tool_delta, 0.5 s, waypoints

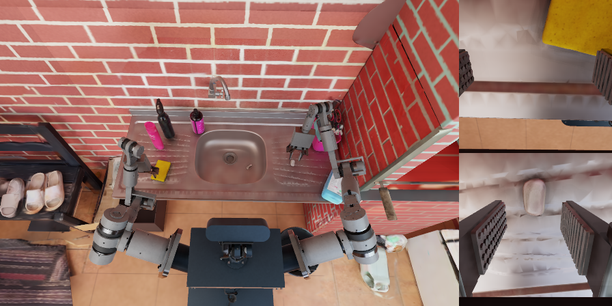R 358 1188 625, -4 98 -20, 98 0 -18, 42. L -407 1188 511, 1 100 -1, 100 -1 1, 81. Camera 1246, 1 88 48, 100 -1 0

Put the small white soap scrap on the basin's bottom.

R497501548501500501503 L499501502
